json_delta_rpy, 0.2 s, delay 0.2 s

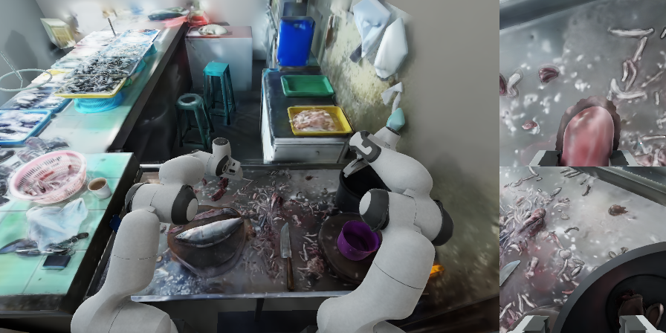R 684 -494 276, -3 33 -94, 62 -73 -27, 46. L 713 150 157, 2 0 -100, -22 -98 -1, 30. Camera -86 -12 1129, 68 2 -73, 4 -100 1

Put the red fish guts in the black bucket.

{"right": {"position": {"x": -4.2, "y": 20.5, "z": 0.1}, "rotation": {"roll": 0.1, "pitch": -1.2, "yaw": 0.4}, "grip": 0.70}, "left": {"position": {"x": -1.6, "y": -3.0, "z": 2.1}, "rotation": {"roll": 0.0, "pitch": 0.0, "yaw": 3.2}, "grip": 0.37}}
